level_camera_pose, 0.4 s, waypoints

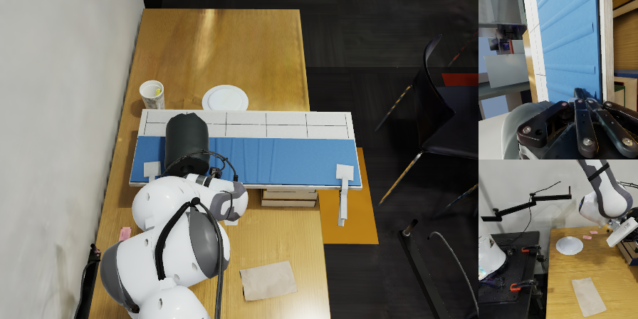R -66 1190 745, 20 48 86, -12 88 -46, 0. Camera 1369, 0 83 56, 100 0 0
R483797436520548586488588454000

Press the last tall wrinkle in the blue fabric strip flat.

R485800435520548586490588454000
